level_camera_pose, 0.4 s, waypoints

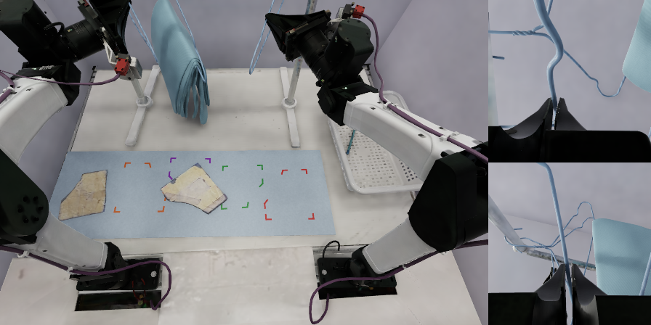R 73 315 510, -46 -15 88, 10 97 21, 5. L -243 301 523, 79 -5 62, -11 97 23, 3. Camera 692, 2 90 44, 100 -3 0
R518579377454485588510597521005 L439575381579495562489597523003

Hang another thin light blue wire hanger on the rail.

R518574374451485586509597522050 L439575379578494562489597523040
